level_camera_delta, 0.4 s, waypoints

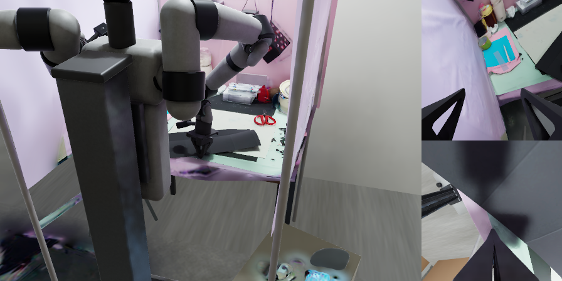R -36 707 1077, -10 99 -12, 62 16 77, 0. L -367 405 1169, 21 63 75, 74 40 -54, 89. Camera 720, 0 52 86, 100 0 0

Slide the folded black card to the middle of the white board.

R500504500500500500500
